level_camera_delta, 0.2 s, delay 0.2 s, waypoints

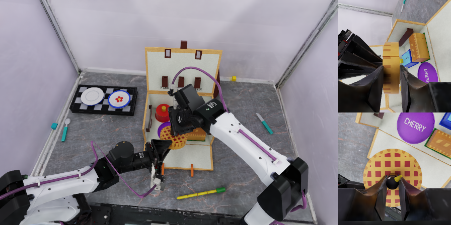R 31 677 371, -38 84 40, 90 23 38, 20. L 10 692 313, 94 19 29, -10 95 -31, 26. Camera 884, 1 83 55, 100 -2 0

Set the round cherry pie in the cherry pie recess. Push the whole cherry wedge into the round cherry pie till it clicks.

R499499499499499501480 L501502506498500503474
